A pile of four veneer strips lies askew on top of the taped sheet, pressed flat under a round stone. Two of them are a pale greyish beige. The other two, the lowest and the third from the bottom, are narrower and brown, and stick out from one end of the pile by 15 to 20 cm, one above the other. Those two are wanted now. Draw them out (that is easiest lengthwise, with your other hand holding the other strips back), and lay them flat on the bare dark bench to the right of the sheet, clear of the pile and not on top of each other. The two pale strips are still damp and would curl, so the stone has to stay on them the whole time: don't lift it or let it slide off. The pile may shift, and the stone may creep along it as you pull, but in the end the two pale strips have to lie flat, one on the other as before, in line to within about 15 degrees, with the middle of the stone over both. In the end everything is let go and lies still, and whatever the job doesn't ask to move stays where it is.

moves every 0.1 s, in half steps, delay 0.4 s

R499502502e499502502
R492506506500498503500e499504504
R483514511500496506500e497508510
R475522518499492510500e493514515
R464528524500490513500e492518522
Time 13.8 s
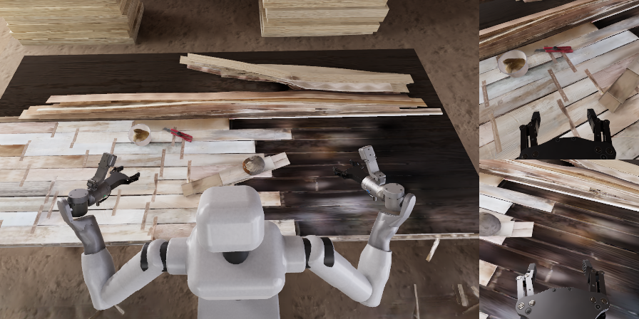C560 R605745385470557577593497538073e604749270 L388749381530558576593501463073e389751268

R454532529501488514500e488520527
R440534533500486516500e486524532
R430536540499484517500e485524540
R416536544500480518500e483524545
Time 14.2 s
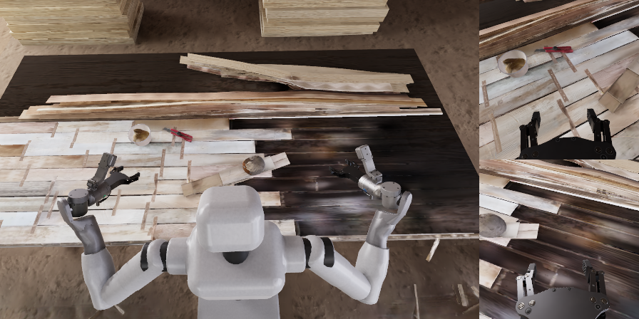C560 R601748387465555576591502541073e603751272 L388749381530558576593501463073e389751268

R402536545502476520500e481526550
R388534546502474520500e478524554
R375532546500472518500e477522562
R363528541500470516500e476520566
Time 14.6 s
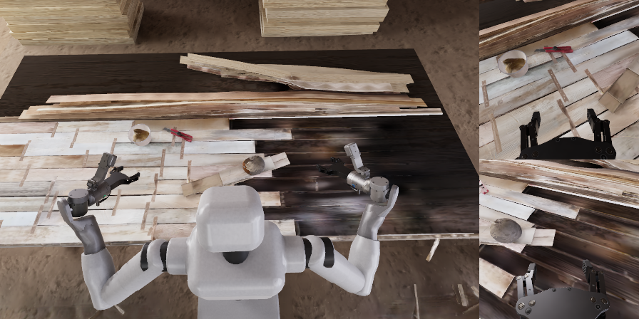C560 R588756395451551571585512551073e600755279 L388749381530558576593501463073e389751268

R353522538501466514500e473516572
R342518532502464513500e472512576
R337514525502462510500e471506578
R332512513502462507500e470500579
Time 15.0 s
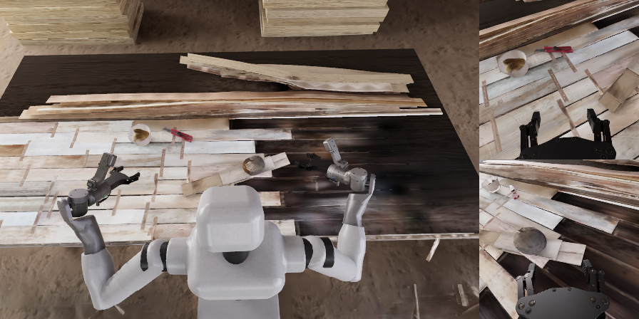C560 R565763403432543560572522566073e596760290 L388749381530558576593501463073e389751268

R333510503505460504500e470494579
R336510492506458500500e468488581
R344512483504460495500e467482582
R353514475506460492500e467476579
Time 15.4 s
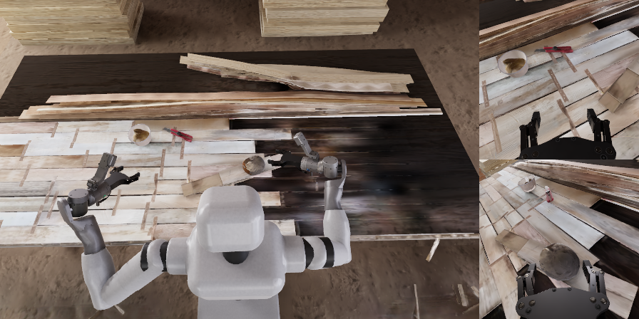C560 R537767409418537543554526580073e591762303 L388749381530558576593501463073e389751268

R365520467508460488500e468470578
R381526465509462484500e468466575
R399532464510464482500e469462571
R416536466511466481500e470458566
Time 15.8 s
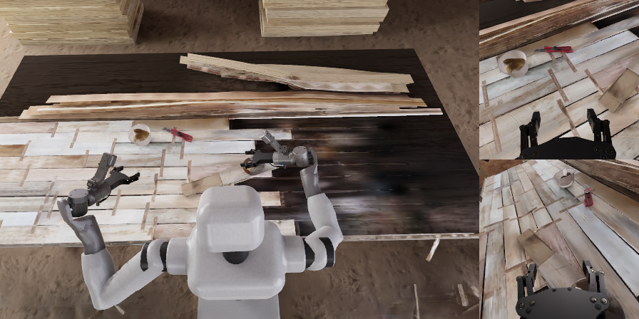C560 R500771407408537516525523594073e584759321 L388749381530558576593501463073e389751268

R435542469512468476500e472454560
R451544474513470475500e472452555
R467544483513474475500e474452549
R483544489513478475500e477454543
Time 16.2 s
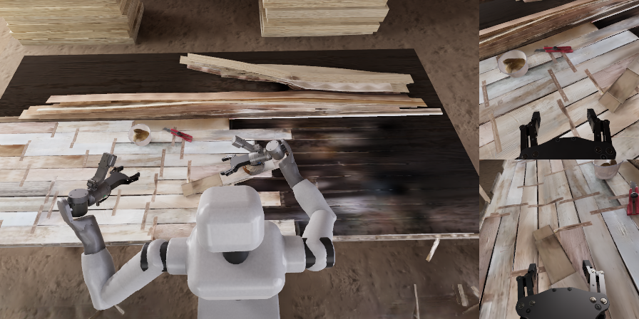C560 R477777399412546494501515599073e578752335 L388749381530558576593501463073e389751268

R494542495514480478500e479456537
R502540501514482478500e480456533
R509536508514486478500e481458529
R514528512511488481500e482464524
